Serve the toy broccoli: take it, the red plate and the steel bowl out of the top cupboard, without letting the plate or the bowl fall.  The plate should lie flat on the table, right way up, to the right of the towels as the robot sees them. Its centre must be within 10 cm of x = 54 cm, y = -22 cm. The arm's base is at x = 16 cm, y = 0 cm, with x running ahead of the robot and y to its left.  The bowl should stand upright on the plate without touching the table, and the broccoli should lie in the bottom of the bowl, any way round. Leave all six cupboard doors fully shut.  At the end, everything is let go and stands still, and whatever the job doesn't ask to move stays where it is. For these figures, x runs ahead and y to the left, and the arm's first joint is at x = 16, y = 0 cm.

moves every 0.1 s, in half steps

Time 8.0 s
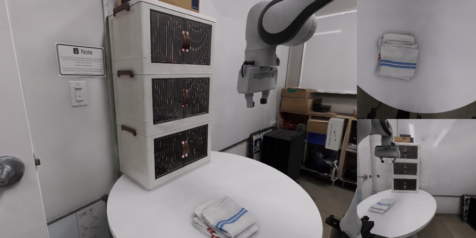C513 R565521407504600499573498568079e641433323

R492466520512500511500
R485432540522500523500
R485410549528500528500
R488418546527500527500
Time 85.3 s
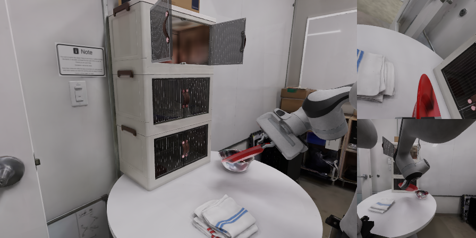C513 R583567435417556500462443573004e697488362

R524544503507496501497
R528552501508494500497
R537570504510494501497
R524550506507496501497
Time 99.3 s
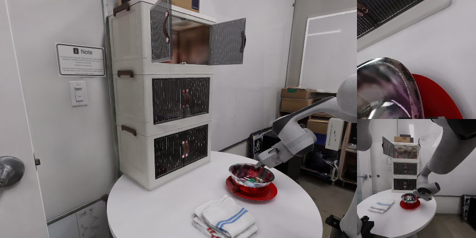C513 R596610474424563512554553566009e679498401

R500516500
R500510500500498500534
R500504500500498500534
R501502501500500500530
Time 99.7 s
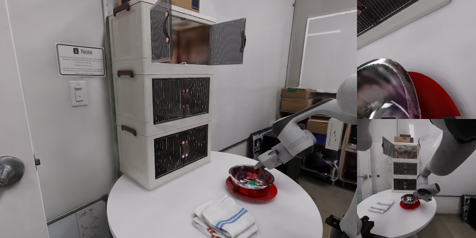C513 R596612474423563512553553566038e679499402

R501502501500500500509
hold
hold
hold
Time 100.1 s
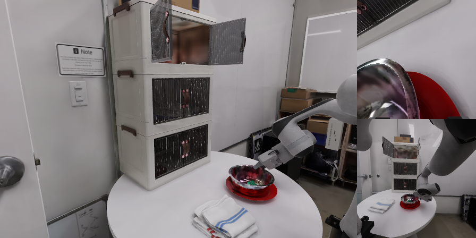C513 R597612474423563512553553566042e680497401

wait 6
R515468498
R528436496
R534404496498500493500
R527400494499502486500
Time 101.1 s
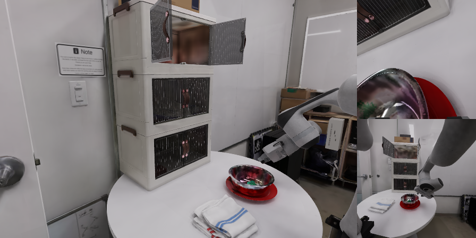C513 R603597474426567512556550566042e677482397

R507396501497502473500
R497390506497504465500
R496384507497504459500
R496386507497504459500
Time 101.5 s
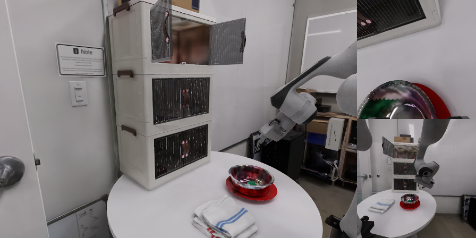C513 R602576476444582513567536565042e662457394

R502390504495504461500
R506390505495504461500
R502388507498504466500
R500390508500504470500
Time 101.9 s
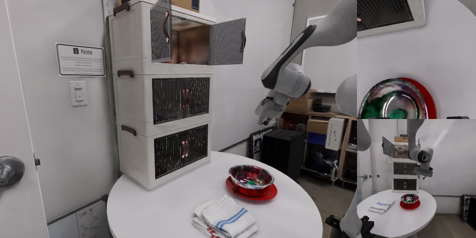C513 R602553479467594513576518563042e637436382

R502392513503506476500
R504390514506506481500
R498390514509504490492
R499392516513504495492
